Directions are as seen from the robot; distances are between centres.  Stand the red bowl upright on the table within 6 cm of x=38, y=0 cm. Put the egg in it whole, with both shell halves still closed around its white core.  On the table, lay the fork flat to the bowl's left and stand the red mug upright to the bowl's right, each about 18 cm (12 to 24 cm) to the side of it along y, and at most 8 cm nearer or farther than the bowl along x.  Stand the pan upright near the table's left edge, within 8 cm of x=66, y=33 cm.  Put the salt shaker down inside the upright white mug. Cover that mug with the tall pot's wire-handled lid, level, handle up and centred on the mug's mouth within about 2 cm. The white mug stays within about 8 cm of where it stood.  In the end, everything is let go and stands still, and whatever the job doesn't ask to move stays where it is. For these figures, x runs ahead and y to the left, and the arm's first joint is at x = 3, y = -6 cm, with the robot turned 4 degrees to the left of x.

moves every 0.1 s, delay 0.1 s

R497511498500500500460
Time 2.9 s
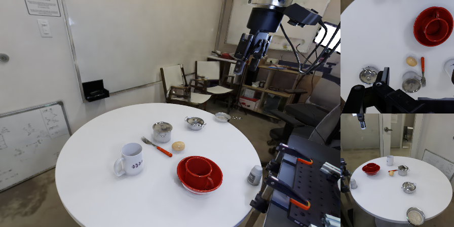C528 R557530372493599507425500434088e648424294

R493523496499499500460
R487545493499499499460
R482563489498498498462
R479576486497498498472
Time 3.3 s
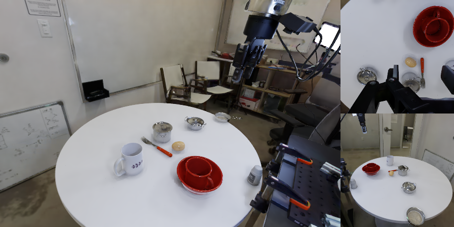C528 R556536372493599508426500432059e644423298

R477581485496498497483
R476583485495498497493
R475583485495499497500
R474582486495499497500
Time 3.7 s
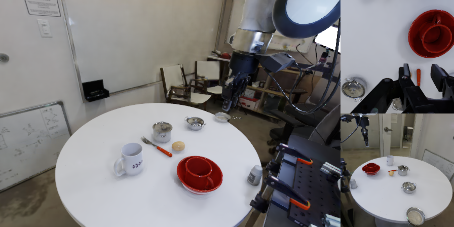C528 R550558368495600505429500430037e627421311

R472582488495498497500
R472580490496498497500
R472580491497499497500
R477569493497499497500
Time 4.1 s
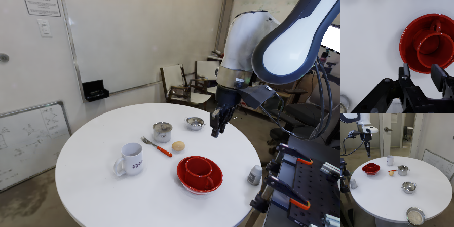C528 R544581363497600501431498428037e606425328

R482558497
R488537501
R492520504
R495507504
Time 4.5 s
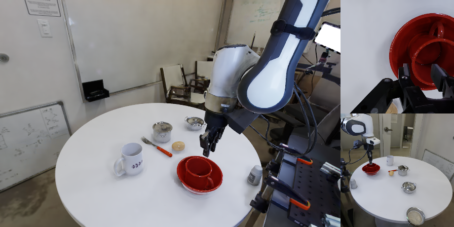C528 R539598361499600497432498427037e590435339

R497500504
R498497503
R499497502
R500498501
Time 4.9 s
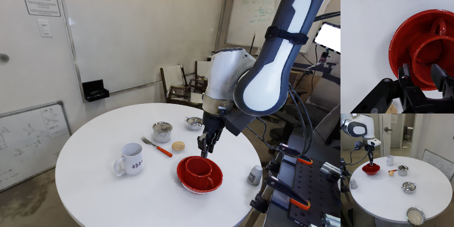C528 R539599362499600498432498427037e589436340

R500498500
R501498500
R501498500
R501498500
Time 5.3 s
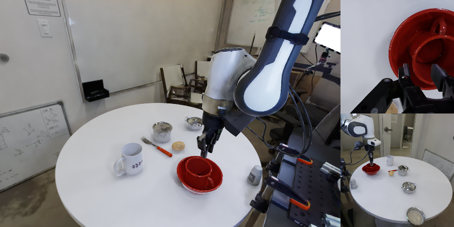C528 R538599362499600498431498427037e589436340

R501498500
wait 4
R502500499
R502500499
R502500499
R502500499
hold
hold
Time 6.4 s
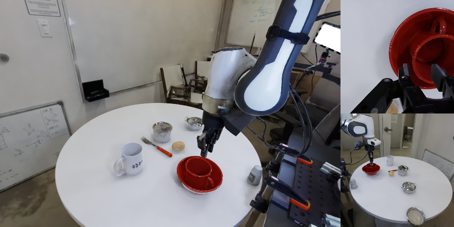C528 R538598362499600499431498427037e589436339

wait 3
R500510500
R500519500
R499521500
R497526500
R495527500
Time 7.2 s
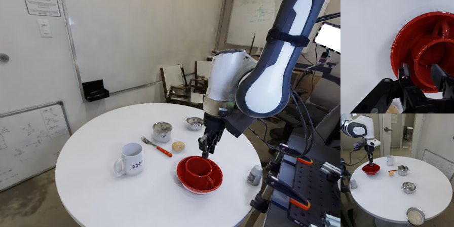C528 R540600361500600498431499427037e588437340

R493527501
R491525503
R491523503
R491521504
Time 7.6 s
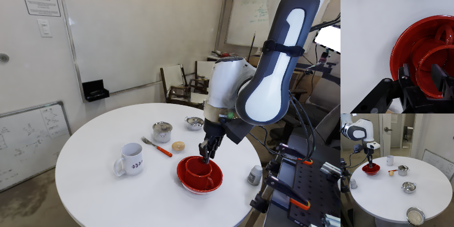C528 R541605361500600498431499427037e584440342

R491520504
R491520503
R491519503
R492517503
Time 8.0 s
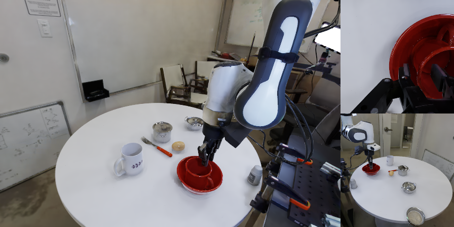C528 R540608361500600498431499427037e582442342

R492514503
R493512504
R493510503
R493510503
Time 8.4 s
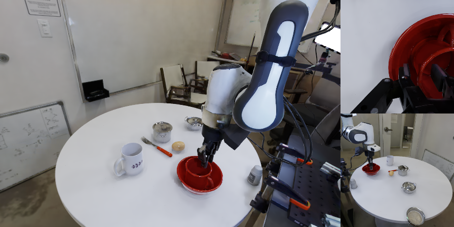C528 R540609361500600498431499427037e580444343

R493509503
R494509502
R496507502
R498504501
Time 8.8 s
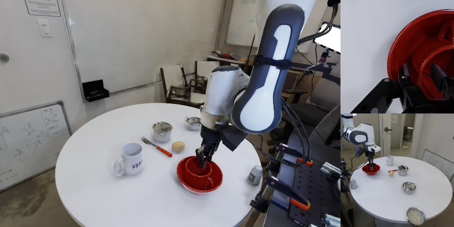C528 R539611361499600499431498427037e579445344

hold
hold
R500498500
R501498500
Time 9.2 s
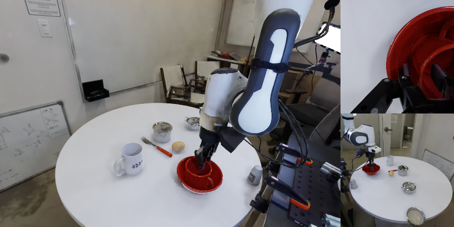C528 R538612362499600499431498427037e578447344

R501498500
R501498500
R501498499
R501498499
R501498499
R501498499
R501498499
R501498500
R501498500
R501498500
R501498499
R502499499
R502499499
R502500499
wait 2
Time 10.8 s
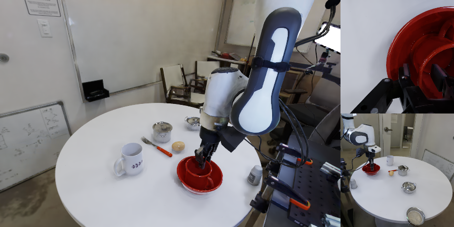C528 R538612361499600499431498427037e578446344

hold
hold
R500500500500500500464
R500500500500500500464
R500500500500500500468
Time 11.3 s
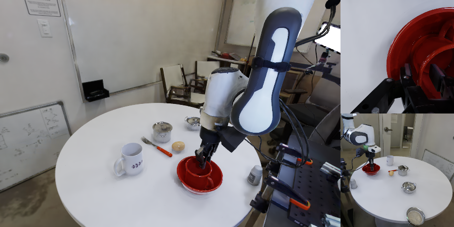C528 R538612361499600499431498427028e578446344

R500500500500500500478
R500500500500500500488
R500500500500500500495
R501501500500500500495
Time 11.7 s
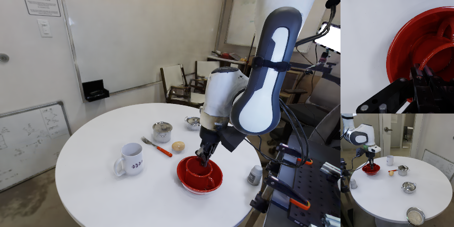C528 R538611361499600499431498427005e578446344

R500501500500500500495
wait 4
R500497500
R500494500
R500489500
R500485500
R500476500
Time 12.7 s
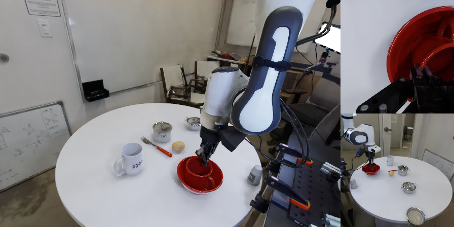C528 R538611362499600499431498427005e579445343

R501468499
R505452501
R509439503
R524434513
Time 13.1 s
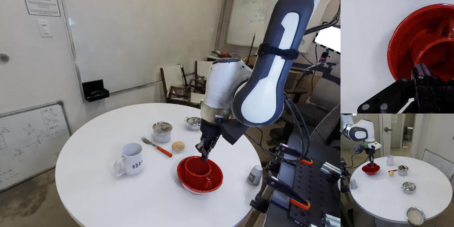C528 R537603362499600500431499427001e585440341

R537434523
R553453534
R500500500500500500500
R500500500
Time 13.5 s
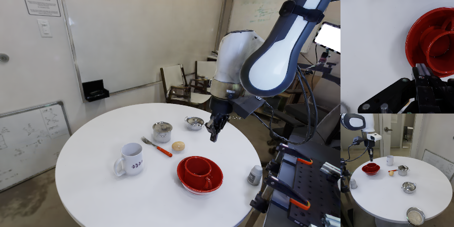C528 R545587369499600500430499429001e599429336

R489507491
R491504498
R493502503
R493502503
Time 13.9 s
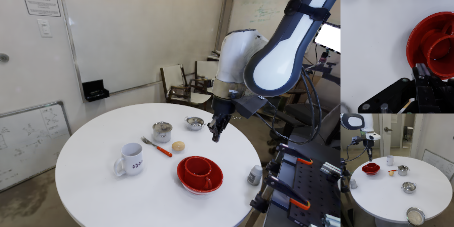C528 R546588367499600500430499428001e600429335

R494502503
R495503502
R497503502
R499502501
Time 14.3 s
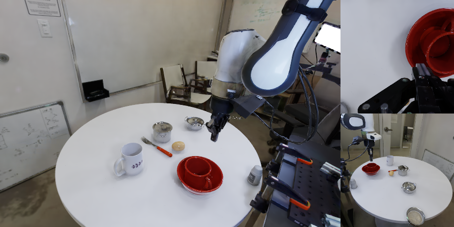C528 R544588368499600500430499428001e600429336

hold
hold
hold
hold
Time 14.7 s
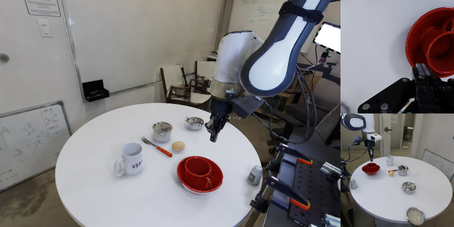C528 R544588368499600499430499428001e599430337

R491505493500500500536
R481511487500500500536
R478524485500500500532
R477537485500499500522
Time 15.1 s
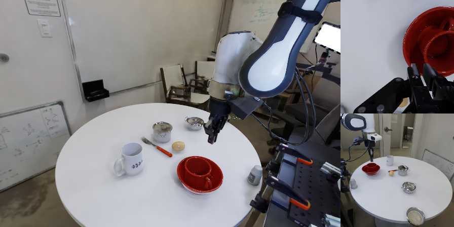C528 R542589367499600499430498428018e598431337

R482543489500499500513
R488540494
R492536499
R495531502
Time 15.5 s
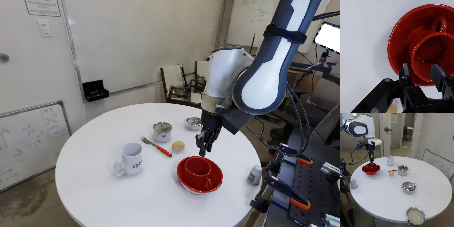C528 R537599362498600498431497428036e589437341

R496525503
R498521503
R498517502
R499514502
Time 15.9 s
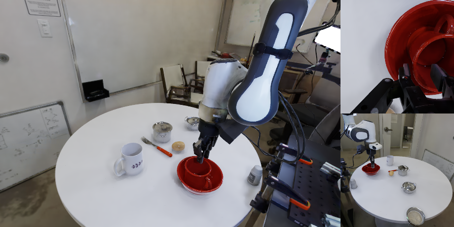C528 R536607362498600497431497428036e583443344

R499513502
R499512502
R500512502
R500510501
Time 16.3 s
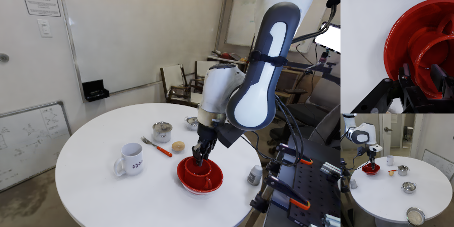C528 R536610362498600497431497428036e580445345

R500508501
R500505501
R500503502
R500501502
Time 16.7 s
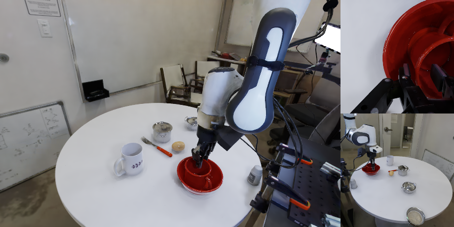C528 R536612362498600497431497428036e579447346

R501501502
hold
hold
hold
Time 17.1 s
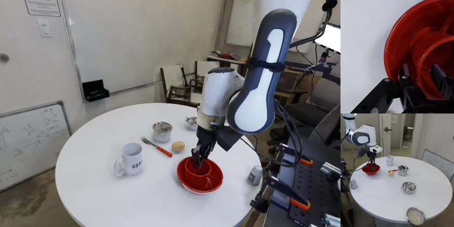C528 R536612363498600499431498428036e578447345

hold
hold
hold
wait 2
R500499500499500500464
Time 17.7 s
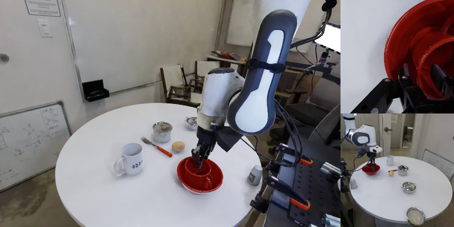C528 R536612363499600499431498428036e578447345

R500499500499500500464
R500499500499500500469
R500499500499500500479
R500500500499500500489
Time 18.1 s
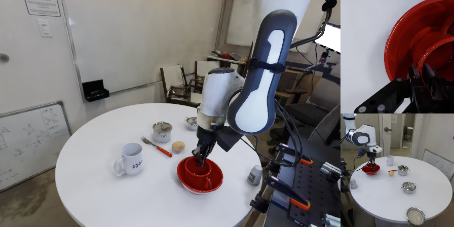C528 R536612363498600499431498428010e578447345

R500500500499500500493
R501500500500500500493
R501500500500500500494
hold
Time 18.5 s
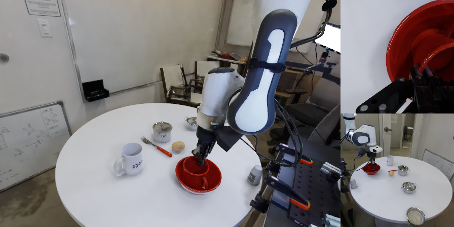C528 R535612363498600499431498428006e578447345

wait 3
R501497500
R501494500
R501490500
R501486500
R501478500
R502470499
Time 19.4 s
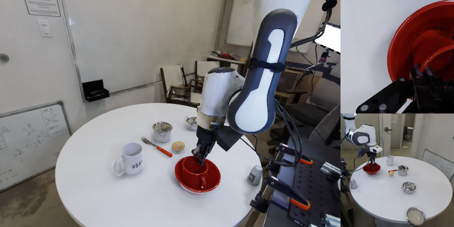C528 R535612363498600499431498428006e579446345

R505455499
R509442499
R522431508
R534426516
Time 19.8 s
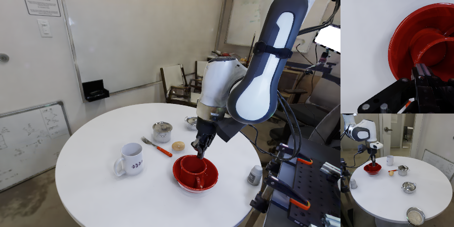C528 R534603364497600499430497429001e585440343

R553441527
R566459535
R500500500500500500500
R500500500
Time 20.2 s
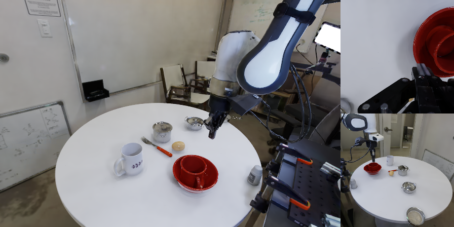C528 R545588374497600500429498429001e600430339

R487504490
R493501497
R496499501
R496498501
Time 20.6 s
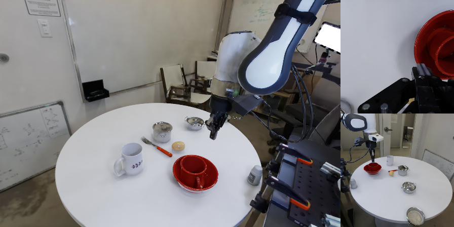C528 R545589373498600499430498429001e600430339

R496498501
R491492497500500500536
R487487493500500500536
R476502482500500499532
R468518471499499498522
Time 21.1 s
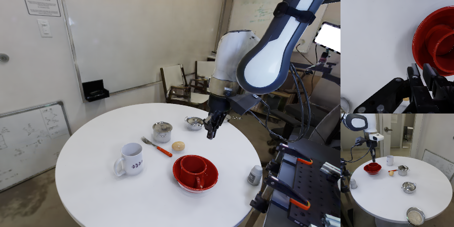C528 R542588373496600500430497429019e599431339

R471529471499499497513
R476537477499499497500
R486530490
R492521499
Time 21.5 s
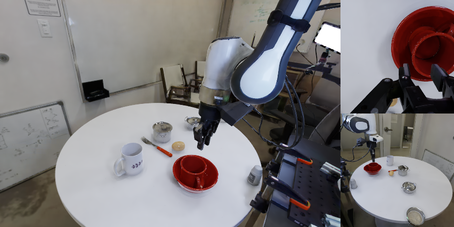C528 R534594364498600498431498428036e593434339

R496511503
R497504504
R497500502
R498500501
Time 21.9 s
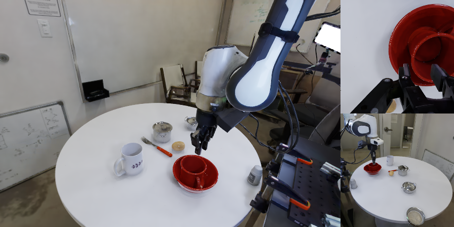C528 R533598364499600498431498428036e589437341

R498500500
hold
hold
hold
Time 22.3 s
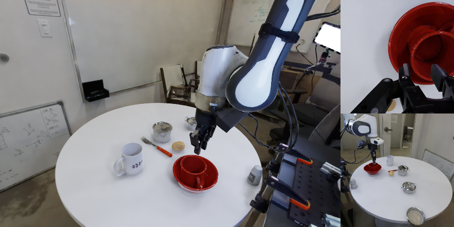C528 R533597364499600499431498428036e588437341

hold
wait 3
R502511499
R503520498
R504521498
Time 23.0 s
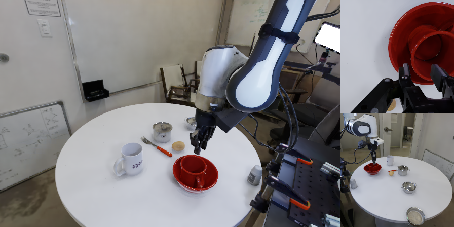C528 R533598364499600499431499428036e588438341

R503523497
R501522499
R499519500
R498517500
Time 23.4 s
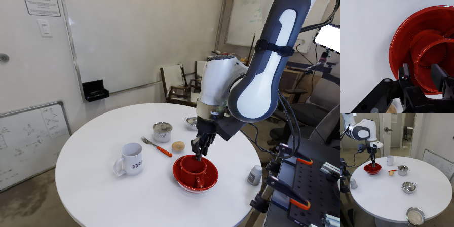C528 R534605364499600499431498428036e583442343

R498514500
R498512500
R499510500
R499510500
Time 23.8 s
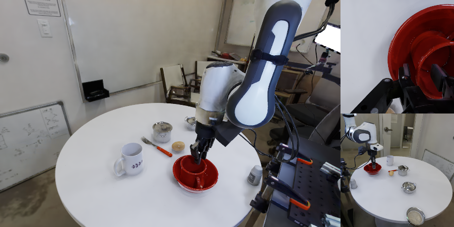C528 R534609364499600499431498428036e580445345

R499510500
R499507500
R499505500
R499502500
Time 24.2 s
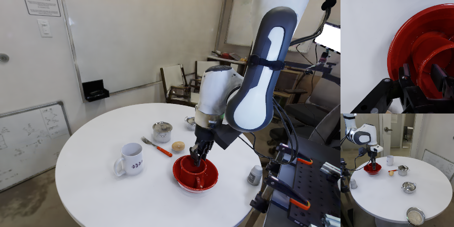C528 R534611364499600499431498428036e578447345

hold
hold
hold
hold
R500500500500499500464
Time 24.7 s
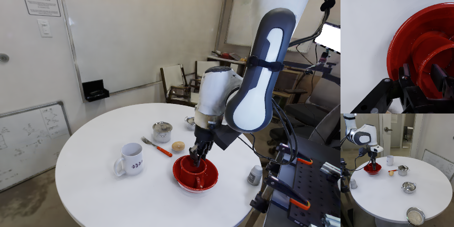C528 R534612364499600499431498428036e578447345

R500500500500499500464
R501500500500500500468
R501500500500500500478
R501500500500500500488
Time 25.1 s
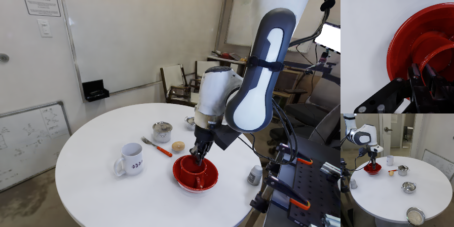C528 R534612364499600499431498428008e578447345

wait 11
R501496500
R501491500
R501484500
R501477500
R502469499
R504462498
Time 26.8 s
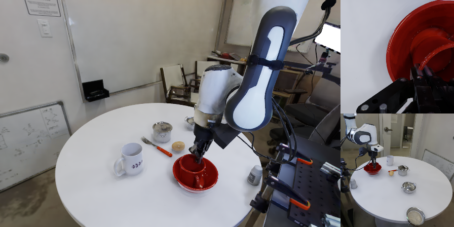C528 R533610364498600500431498428004e579446345

R507457496
R509455496
R511456496
R512458496
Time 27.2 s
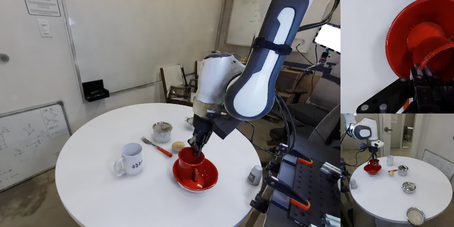C528 R531600365498600500431499428004e585440342

R512469495
R512478495
R512486495
R511491495
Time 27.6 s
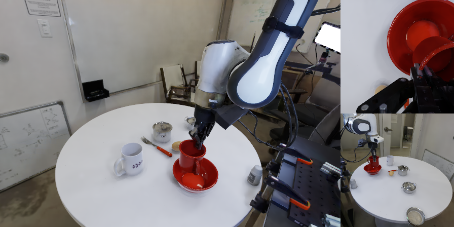C528 R531594365497600501430499428004e590435339

R510492496
R509492497
R507492498
R505493499
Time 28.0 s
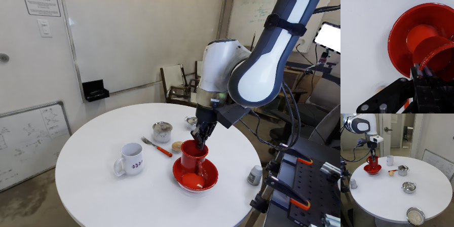C528 R533593364498600499431498428004e591434339

R503496499
R501498499
hold
R499502500
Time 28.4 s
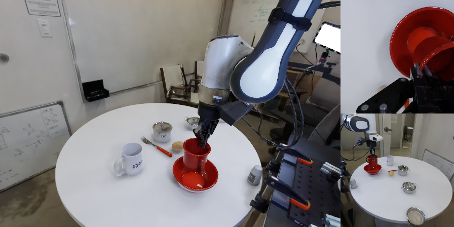C528 R534592364499600499431499428004e593433338

R499502501
R499502501
R499502501
R499502501
R499502501
R499502501
R499502501
R499502501
R499502501
R498502501
R498502501
R498501501
R498501501
R498500501
R498500501
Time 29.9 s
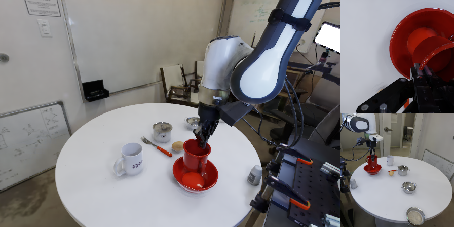C528 R534592363499600499431498428004e593433338

hold
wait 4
R504491503
R509481506
R529480519
